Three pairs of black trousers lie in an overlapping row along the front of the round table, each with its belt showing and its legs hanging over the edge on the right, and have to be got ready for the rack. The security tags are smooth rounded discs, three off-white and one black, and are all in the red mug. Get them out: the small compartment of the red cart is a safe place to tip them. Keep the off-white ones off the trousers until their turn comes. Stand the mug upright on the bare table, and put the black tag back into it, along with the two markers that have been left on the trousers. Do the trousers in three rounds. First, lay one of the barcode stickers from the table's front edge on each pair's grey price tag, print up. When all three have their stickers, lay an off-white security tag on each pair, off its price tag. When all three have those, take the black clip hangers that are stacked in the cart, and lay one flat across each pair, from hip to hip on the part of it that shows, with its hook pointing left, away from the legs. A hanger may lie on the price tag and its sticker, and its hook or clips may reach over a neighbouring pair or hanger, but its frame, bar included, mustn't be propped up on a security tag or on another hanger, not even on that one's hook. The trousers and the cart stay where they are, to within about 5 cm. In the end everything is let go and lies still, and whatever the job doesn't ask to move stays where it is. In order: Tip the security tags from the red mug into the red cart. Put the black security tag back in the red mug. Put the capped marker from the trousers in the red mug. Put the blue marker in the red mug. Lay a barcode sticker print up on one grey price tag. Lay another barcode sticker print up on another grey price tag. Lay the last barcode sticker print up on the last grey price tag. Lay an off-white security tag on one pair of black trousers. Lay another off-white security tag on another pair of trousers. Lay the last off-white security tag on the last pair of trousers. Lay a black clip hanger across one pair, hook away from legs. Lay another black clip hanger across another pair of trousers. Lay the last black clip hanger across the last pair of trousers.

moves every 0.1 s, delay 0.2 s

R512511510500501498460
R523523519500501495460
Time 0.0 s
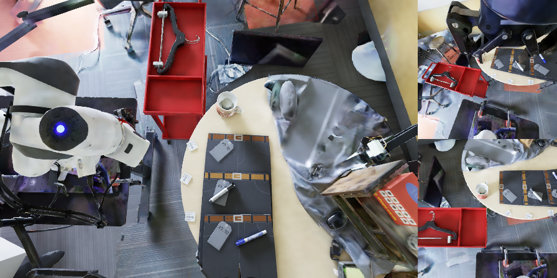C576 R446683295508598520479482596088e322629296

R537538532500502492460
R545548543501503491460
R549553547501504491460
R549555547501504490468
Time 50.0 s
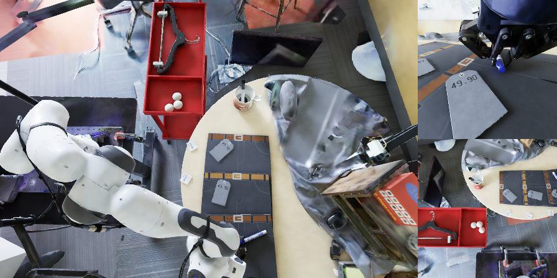C576 R532792210553582521464500593019e422677262

R500501502500500500486
R500501502500500500486
R499501502500500500486
R499501501
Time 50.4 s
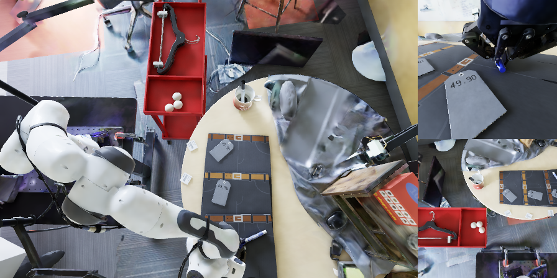C576 R532792210554582521463500593015e422677262

R499501501
R499501501
R499501501
R499501501
R499501501
R499501501
R499501501
R499501501
R499501501
R499501501
R499501501
R499501501
R499501501
R499501501
R499501501
R498501501
R498501501
R499501501
R499483503499499501490
R500466505
R506451521493492501490
R511438535488486501490
R515435553482479501490
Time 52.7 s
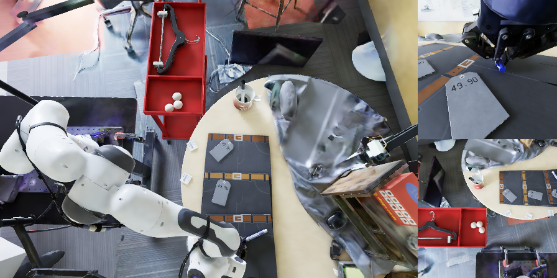C576 R534789213554582521462502592014e422675265

R517438565478475501490
R514444571475473502490
R511448572475472502490
R508450570475471501490
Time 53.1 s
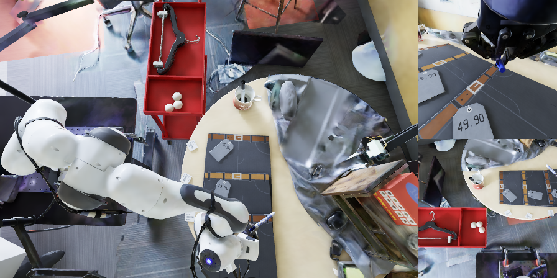C576 R542775229551584518445516582014e422666274

R506450568475471501490
R504451566475470500490
R503451566474470500490
R501453568474470500490
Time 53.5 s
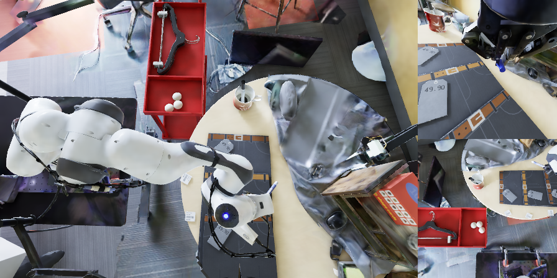C576 R549762257546588510422535551014e421656290

R500454569474469499490
R499456570474469499490
R497457569474469499490
R496459569474469499490
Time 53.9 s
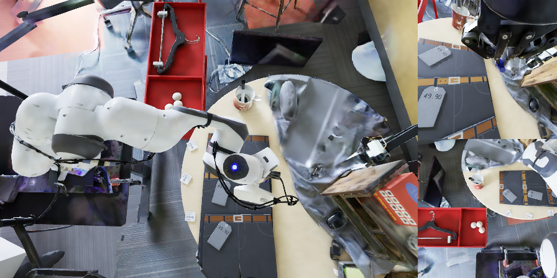C576 R553751283545589502411545513014e418650303

R495461570473469499490
R493464570472469498490
R492466570472469498490e479486527
R490469571471469498490e480488526
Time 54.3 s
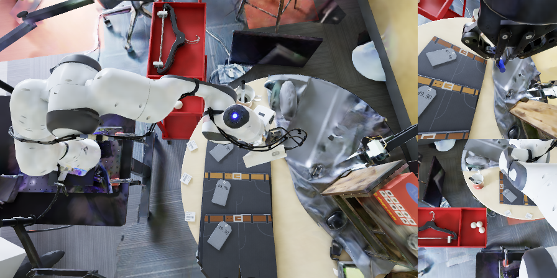C576 R554743306547588495414544476014e414647314

R490471569470469498490
R489475564471472498490
R488478560472474498490
R488481551473477498490
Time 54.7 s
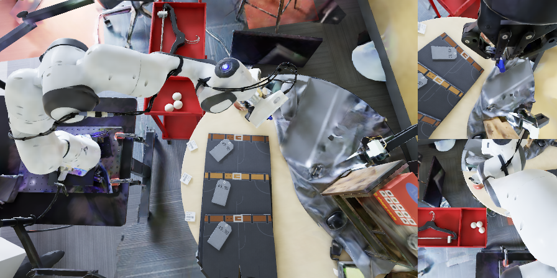C576 R552737336553584487434531432014e409645325

R490484544474480498490
R491491536476483498490
R493499532477484498490
R495515517483490499490
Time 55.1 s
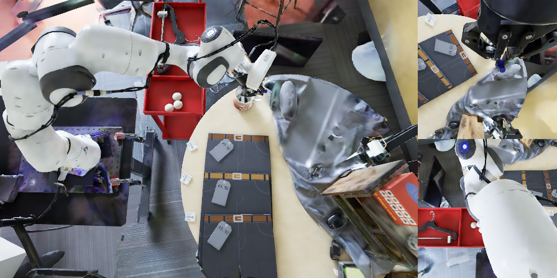C576 R546735357558579482455513412014e405646334

R497528504489496499490
R498537493493500498490
R499540490496502497490
R498540491498503496490
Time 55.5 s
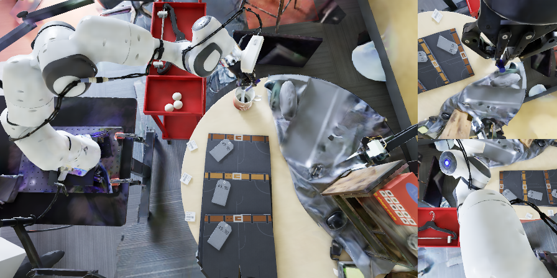C576 R542745365559578479465501406014e404649340

R498539494499503496490
R498532496499503496490e507515510
R500527496499503497490e507514508
R502518495499503497490
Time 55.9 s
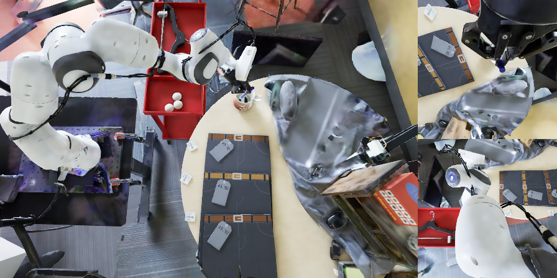C576 R539759365559578478465500406014e406654344

R504512495500503497490
R506502495500503496490
R508495495500503496490
R509490494499502496490
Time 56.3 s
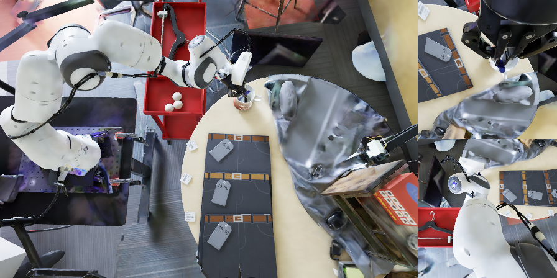C576 R536769366558578478465499406014e408658346

R509489494499502496490
R509489493499502496490
R509489493500503496490
R508490494500502497490
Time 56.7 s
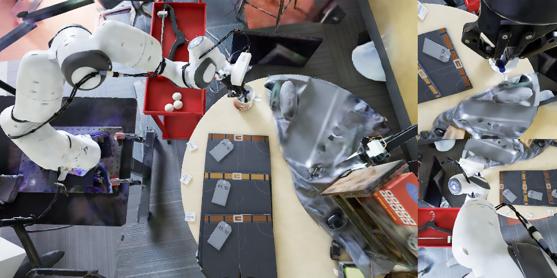C576 R537769366559577477465499406014e408658347

R506493497
R503495500
R501497501
hold
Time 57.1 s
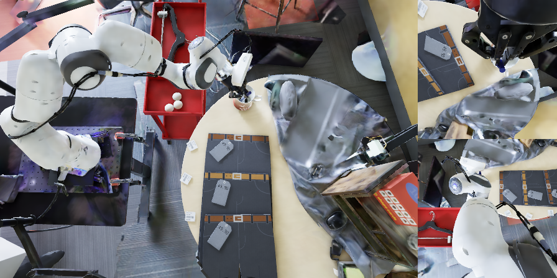C576 R538767364561576476463500407014e408658347

hold
hold
hold
R499500499500501501518
R499500499500501501518
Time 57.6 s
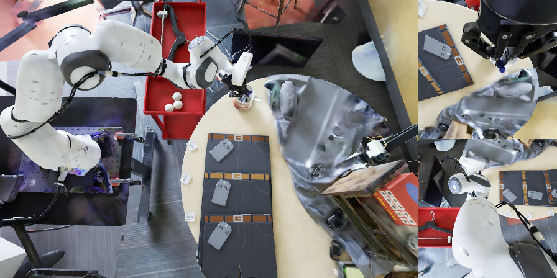C576 R539767364561575476463501407014e408658347

R499500499500501501518
R499500499500501501509
R489487503
R478474508
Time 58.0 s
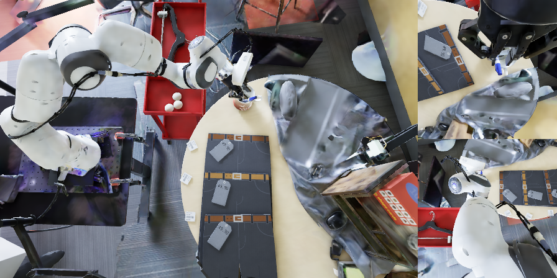C576 R539767364561575476463500407032e407657347

R462466502503502503522
R448463494506505507522
R434477470513511513519
R426492451519516519509
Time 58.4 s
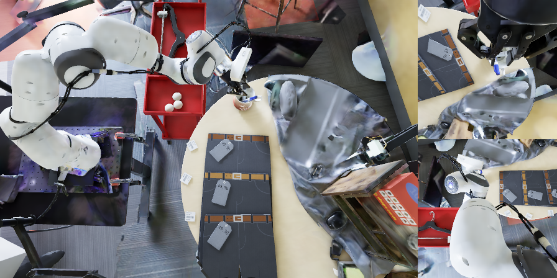C576 R534759366560576476461501408045e404651343

R422512440521518522500
R423523436521519523500
R425532439520519521500
R427538444518520520500
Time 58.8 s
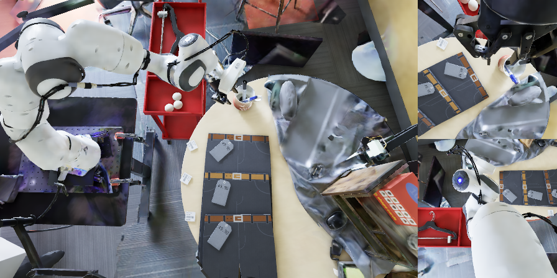C576 R516759351541589481443509418054e398640332

R430542447516520518500
R433544449515520517500
R436545450513520516500
R439546450512520515500
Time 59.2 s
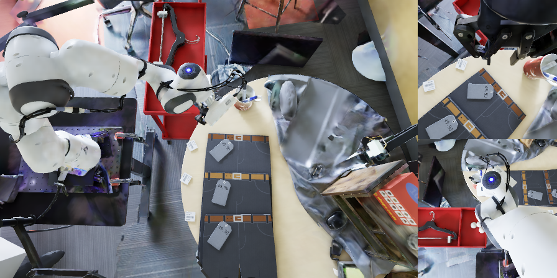C576 R497771334519598490424508435054e397635321

R445542453510519512500
R452538457508517511500
R469526472505511506500
R484516485503506503500
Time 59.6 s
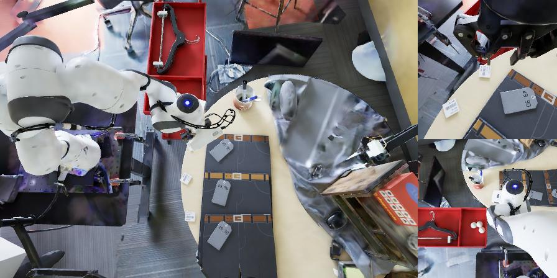C576 R479784319502600497412501453054e399635315

R495508496502503500500
R499505500
R500505500
R500505498
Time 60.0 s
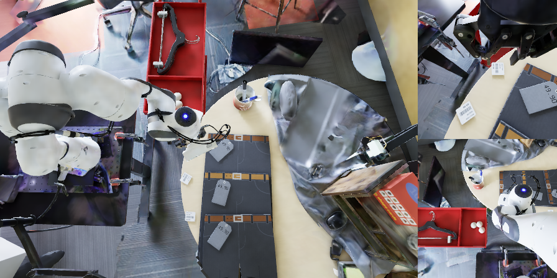C576 R475787316499600499410498457054e400635313

R500505497
R500504497
R501503497
R501501498
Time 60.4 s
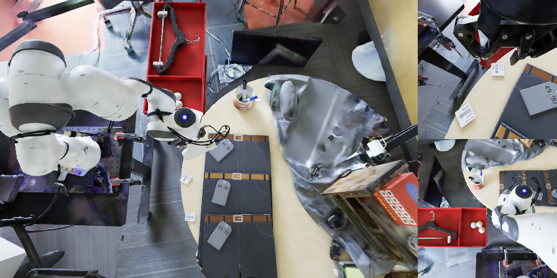C576 R475788316500600500409500458054e400635313

R501500498
R501499498
hold
hold
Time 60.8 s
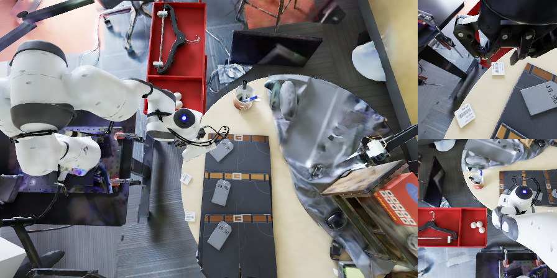C576 R475788316500600500409500458054e401635313

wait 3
R500509500
R500517500
R500522500
R500524500
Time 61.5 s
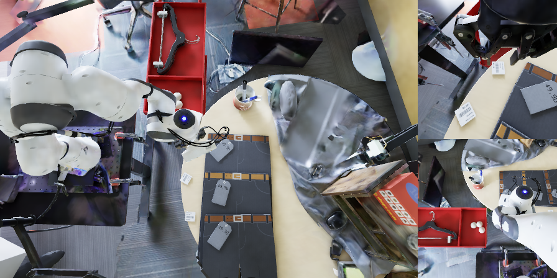C576 R475789315500600500409500458054e402636313

R501522502
R503518503
R505515503
R505511503
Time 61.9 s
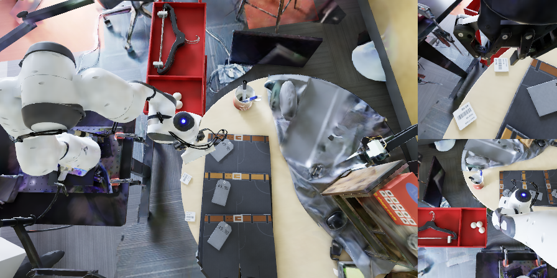C576 R474795314500600499409500458054e405639314

R505510504
R505509504
R504510504
R504510504
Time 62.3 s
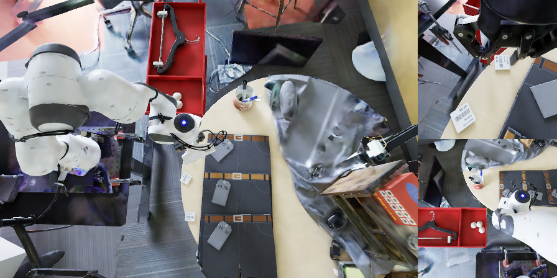C576 R474798314500600499409499458054e407640314

R504509504
R504507504
R504505505
R504503505
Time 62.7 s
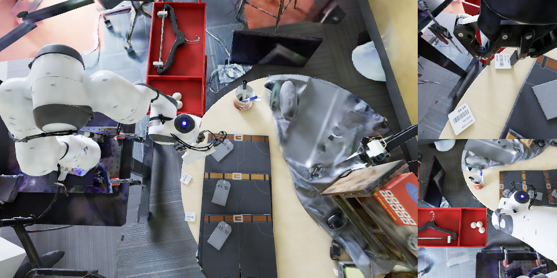C576 R474799314500600499409499457054e408641315

R504503505
R503503503
R502503502
R500503501
